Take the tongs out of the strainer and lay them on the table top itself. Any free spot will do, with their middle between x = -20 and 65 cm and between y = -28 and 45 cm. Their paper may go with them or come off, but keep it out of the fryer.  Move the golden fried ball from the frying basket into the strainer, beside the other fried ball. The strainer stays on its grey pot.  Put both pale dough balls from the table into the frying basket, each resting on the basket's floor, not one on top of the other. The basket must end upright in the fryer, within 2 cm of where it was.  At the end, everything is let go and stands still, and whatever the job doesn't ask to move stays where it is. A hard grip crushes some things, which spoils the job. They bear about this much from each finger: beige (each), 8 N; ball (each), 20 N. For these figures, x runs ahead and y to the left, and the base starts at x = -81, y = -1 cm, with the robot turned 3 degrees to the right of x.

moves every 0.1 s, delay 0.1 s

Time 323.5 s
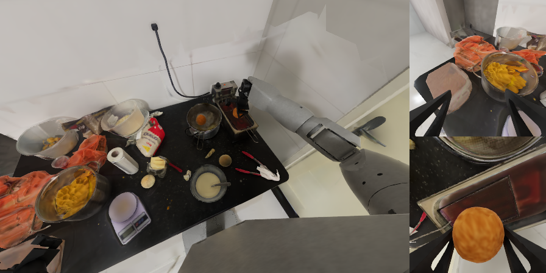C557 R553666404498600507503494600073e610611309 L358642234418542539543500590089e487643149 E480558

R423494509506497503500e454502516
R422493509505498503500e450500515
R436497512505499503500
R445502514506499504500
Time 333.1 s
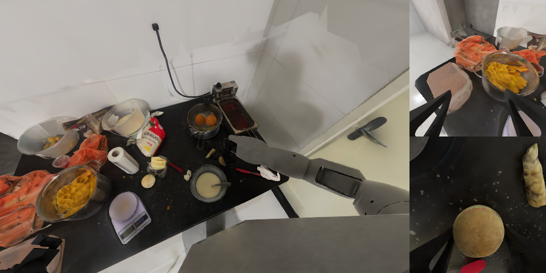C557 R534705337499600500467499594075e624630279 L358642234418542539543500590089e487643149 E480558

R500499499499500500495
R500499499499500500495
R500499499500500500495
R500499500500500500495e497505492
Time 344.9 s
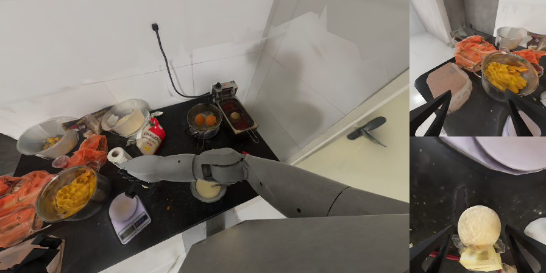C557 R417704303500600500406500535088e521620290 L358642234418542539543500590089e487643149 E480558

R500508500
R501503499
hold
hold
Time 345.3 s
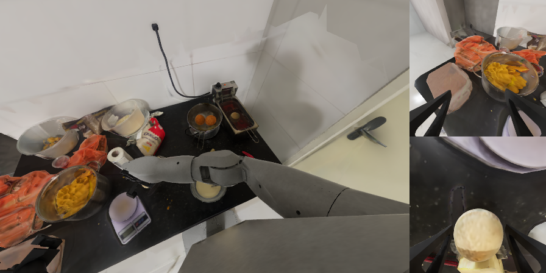C557 R417706303500600500406500535088e520620289 L358642234418542539543500590089e487643149 E480558

hold
R500498500500500500495
R500498500500500500495
R500499500500500500495
R500499500500500500495
R500499500500500500495
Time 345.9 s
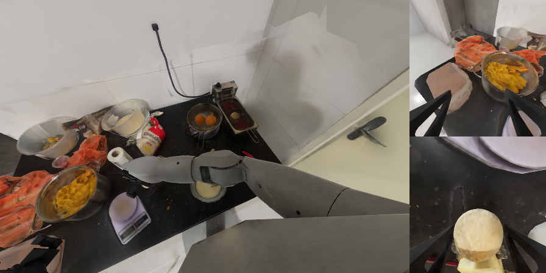C557 R417706303500600500406500535081e520620289 L358642234418542539543500590089e487643149 E480558

R500498499500500500495
R500499500500500500495
R500499500500500500495
R500499500500500500495
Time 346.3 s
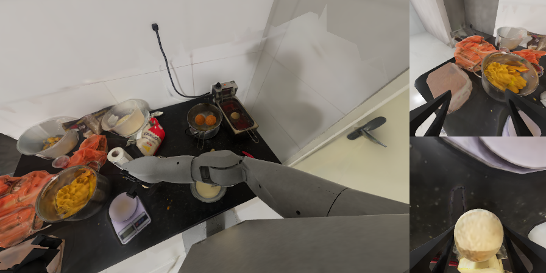C557 R417706303500600500406500535074e520620289 L358642234418542539543500590089e487643149 E480558

R500498500500500500495
R500498500500500500495
R500499500500500500495
hold
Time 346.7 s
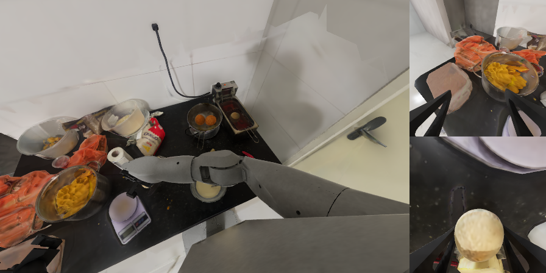C557 R417706303500600500406500535069e520621289 L358642234418542539543500590089e487643149 E480558

R500498500
R500489500
R500481500
R500465501
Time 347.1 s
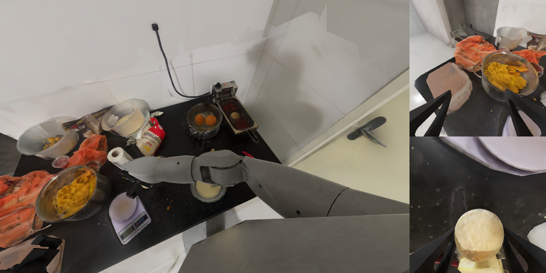C557 R417704301500600499406501534069e521620290 L358642234418542539543500590089e487643149 E480558

R499452504
R497435509
R497426511
R499424509
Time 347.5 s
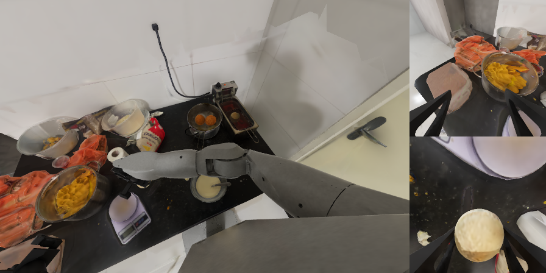C557 R417683300501600499406501534069e524615298 L358642234418542539543500590089e487643149 E480558

R500425508e504463535
R510432513e511461539
R519434522
R536452535
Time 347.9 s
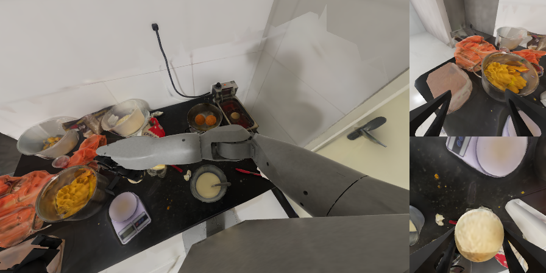C557 R420657301500600498405501533069e530605310 L358642234418542539543500590089e487643149 E480558

R548471542503502500500
R561489545502502499500e559475538
R565499546502502499500e564474536
R567499548503502500500e567476530
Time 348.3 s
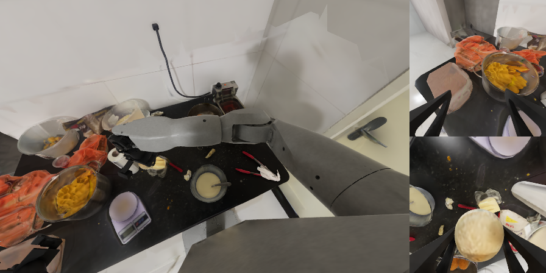C557 R440653314502600499406502534069e547598322 L358642234418542539543500590089e487643150 E480558

R567492553503503501500e570478524
R570493553503502501500e572478520
R576498553503502500500e576480515
R579499554503502500500e577480510
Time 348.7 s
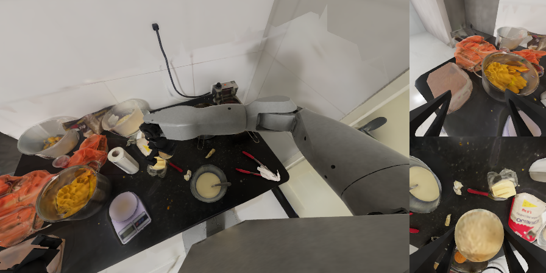C557 R459652329499600503406498535069e568593328 L358642234418542539543500590089e487643150 E480558

R580498554502502500500e577480505
R581497555502502500500e577480501
R582496557503502500500e575480497
R583497556503502500500e573481492
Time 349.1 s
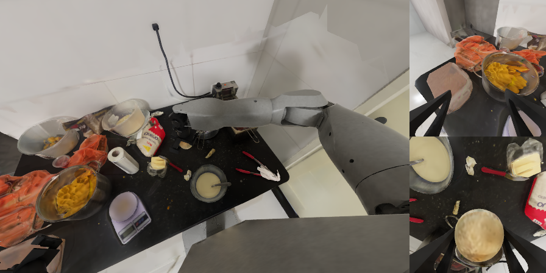C557 R482654344500600504407498536069e590588329 L358642234418542539543500590089e487643149 E480558

R583498555503502500500e570483489
R583498553502503500500e566484486
R581497552502503500500e561485483
R578497551502503500500e555486482
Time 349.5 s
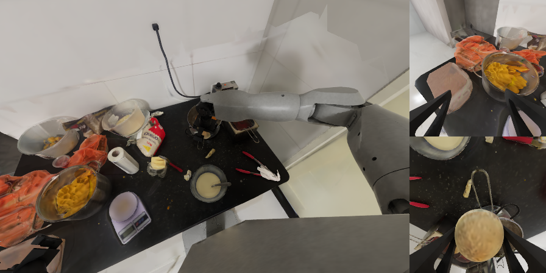C557 R508654360499600507407497536069e611584325 L358642234418542539543500590089e487643149 E480558

R575499548502503499500e547488482
R569500544502503499500
R564500540502502500500
R561500538
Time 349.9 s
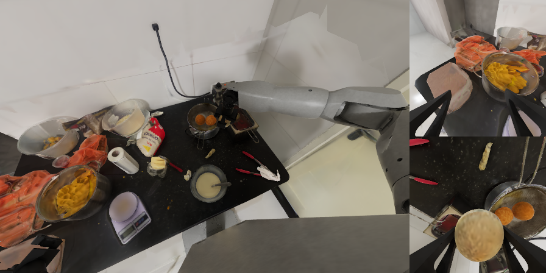C557 R535655378499600509407496538069e627579319 L358642234418542539543500590089e487643149 E480558

R562499540502502500500
R561506540503503500500
R560513538502503499500
R545525527496502499500e500510495
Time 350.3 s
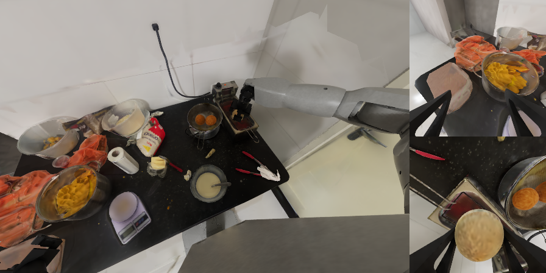C557 R557658392498599511408494538069e633579315 L358642234418542539543500590089e487643150 E480558

R531534518491502499500e488517502
R512536505491501499500
R500529498492499499500
R494512498496499500500
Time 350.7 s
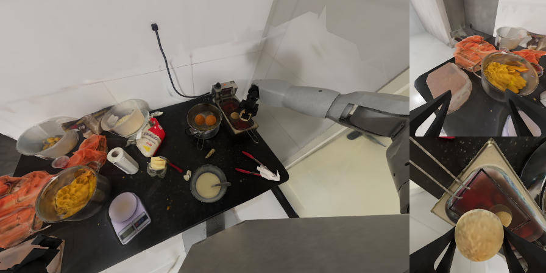C557 R567672396501600500408501540068e631583315 L358642234418542539543500590089e487643149 E480558

R496500502
R499491505
R501492505
R502493505
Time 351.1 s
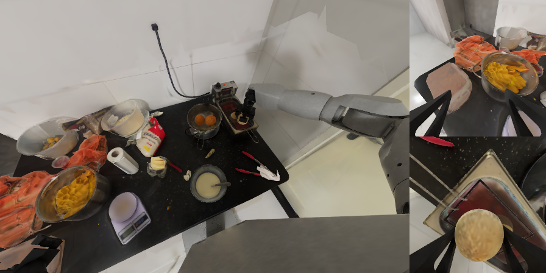C557 R565674395500600498408501539068e629585316 L358642234418542539543500590089e487643149 E480558

R501494504
R500495502
R500497501
hold
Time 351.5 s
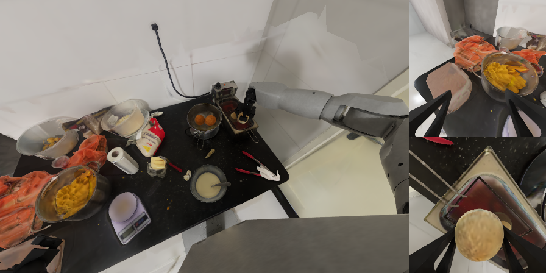C557 R565673396500600499408500540068e629584316 L358642234418542539543500590089e487643149 E480558

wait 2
R500510499
R500522498
R501532496
R497537494
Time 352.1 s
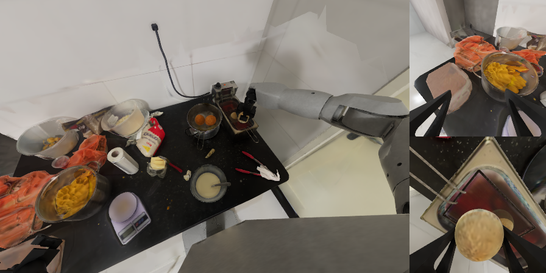C557 R566676399499600501409499541068e627586316 L358642234418542539543500590089e487643149 E480558

R497533493
R497526494
R499520497
R499518499
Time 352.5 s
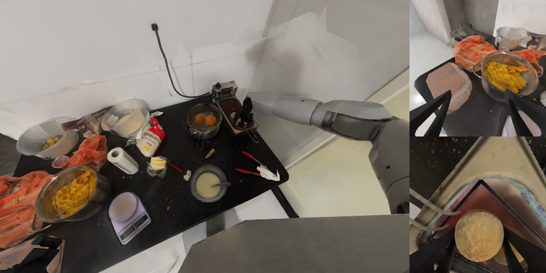C557 R565689396500600499408500540068e624590316 L358642234418542539543500590089e487643149 E480558

R499510499
R500506497
R499503496
R498502497
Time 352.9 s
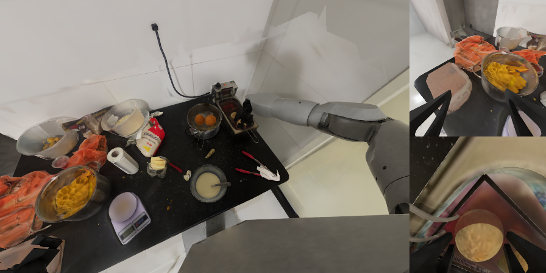C557 R566691397500600500409501541068e623592316 L358642234418542539543500590089e487643149 E480558

R498502497
R498502497
R499501498
hold
hold
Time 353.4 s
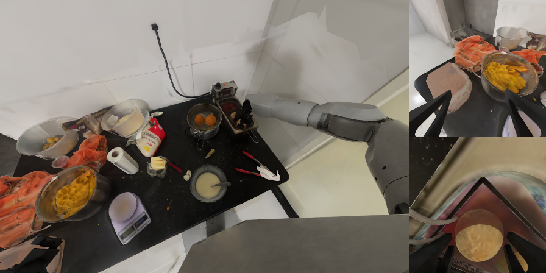C557 R566691396500600499409500540068e623592316 L358642234418542539543500590089e487643149 E480558

hold
R500499499500500500512
R500498500500500500512
R500490500500500500508
R500481500
R500471500
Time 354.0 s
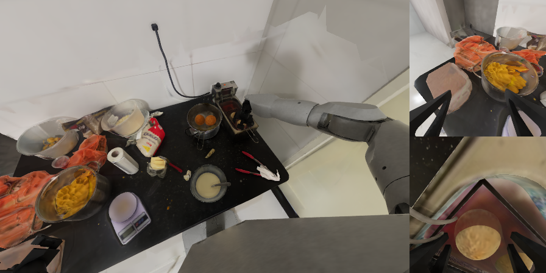C557 R565690395500600499408501539079e624591316 L358642234418542539543500590089e487643149 E480558

R502463504
R504450505504501500500
R505441502506501501500
R512442497508500501500
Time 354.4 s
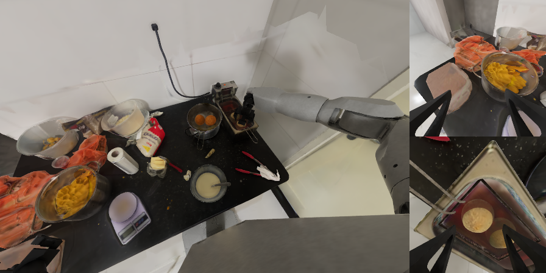C557 R564673395500600502408499539079e631584314 L358642234418542539543500590089e487643149 E480558

R521447493509501501500
R525464490507501500500
R524478489505501499500
R515490494503501499500e515496487
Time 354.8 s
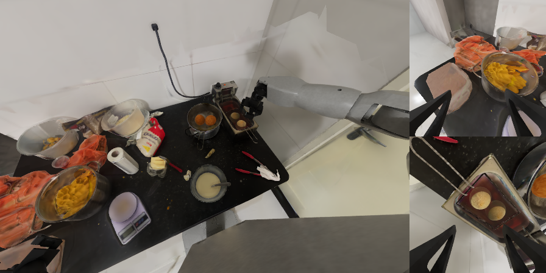C557 R572656393499599513408494540079e642577309 L358642234418542539543500590089e487643149 E480558

R505497496e506501494
R501503496
R501503496
R501501498
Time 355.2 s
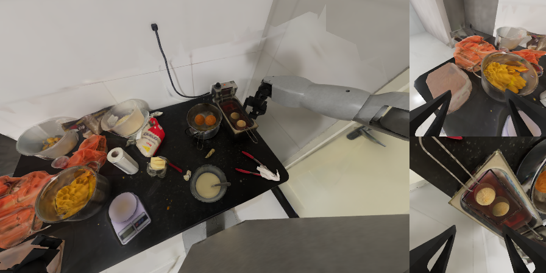C557 R572656392499599514408493540079e645576307 L358642234418542539543500590089e487643149 E480558

hold
hold
hold
hold
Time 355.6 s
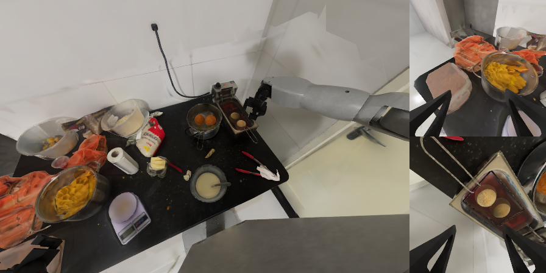C557 R573656392499599514408493540079e645576307 L358642234418542539543500590089e487643149 E480558

hold
hold
hold
hold
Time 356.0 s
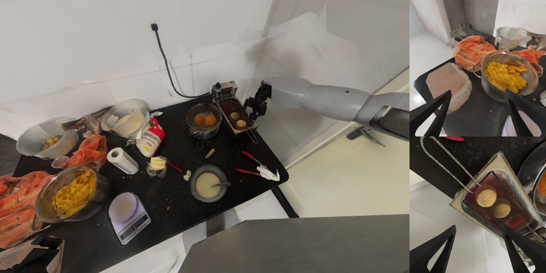C557 R573656392499599514408493540079e645576307 L358642234418542539543500590089e487643149 E480558

hold
hold
hold
hold
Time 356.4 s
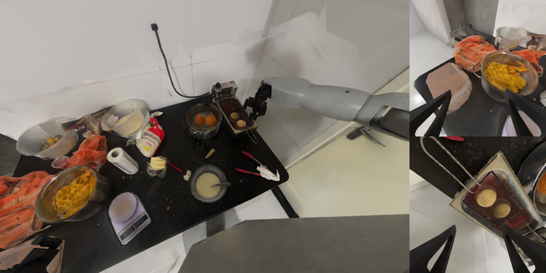C557 R573656392499599514408493540079e645576307 L358642234418542539543500590089e487643149 E480558

done
